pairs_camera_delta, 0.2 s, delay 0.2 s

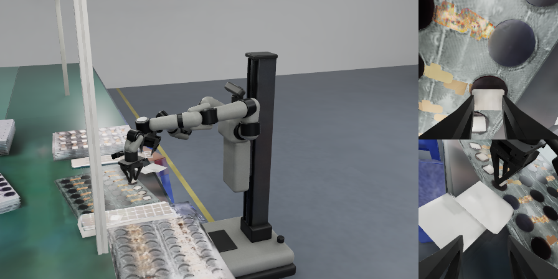R -294 60 2037, -7 73 -68, -95 -25 -17, 45. L -333 171 1882, -1 94 34, 61 -26 75, 28. Base. Camera 835, 0 -94 -34

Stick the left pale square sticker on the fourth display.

R: grip=+1 | L: position x=-1 y=+10 z=+5 rotation rx=+0.0 ry=-0.1 rz=-0.2 grip=-10 | base forward=+0 left=+0 turn_left=+0.0
